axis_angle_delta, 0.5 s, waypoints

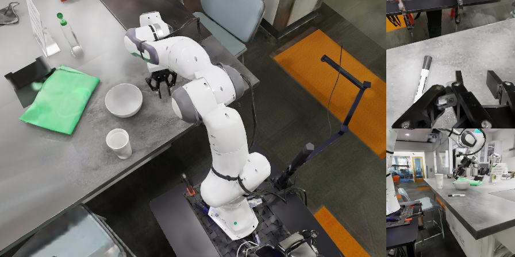R 508 6 134, -53 17 -83, 21 98 7, 39. Camera -211 289 1305, 39 -23 -89, -52 -85 -1

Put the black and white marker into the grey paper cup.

position: 4.7 -12.8 -4.6; rotation: -0.11 0.49 -0.87 15.5; gripper: 4.2
